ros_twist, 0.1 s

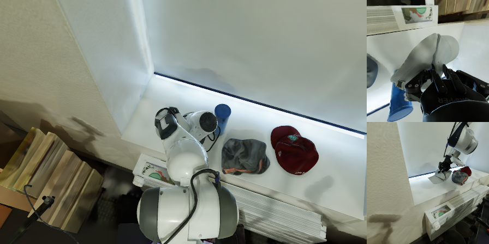R 585 5 183, 39 27 -88, 37 83 42, 30. Camera 35 1 1278, 46 0 -89, 2 -100 1

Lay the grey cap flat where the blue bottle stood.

twist: {linear: {x: 0.011, y: -0.001, z: -0.091}, angular: {x: 0.00, y: 0.00, z: 0.00}}
gripper: {position: 0.000}
